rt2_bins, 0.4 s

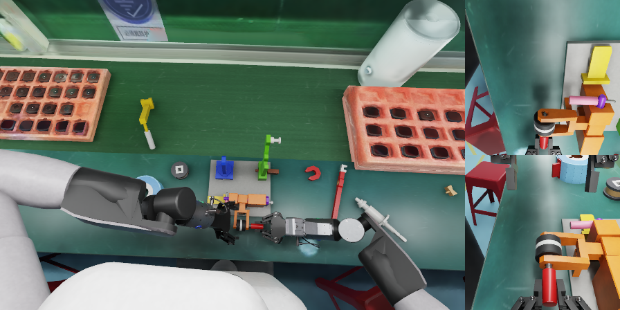R 185 -112 62, 2 89 -46, 100 -3 -1, 15. L 187 -35 150, -3 -50 -87, 100 -1 -3, 69. Camera 142 -32 841, 33 1 -94, 4 -100 0

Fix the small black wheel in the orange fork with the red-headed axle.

0 128 130 128 128 128 128 255 128 128 128 128 128 128 1
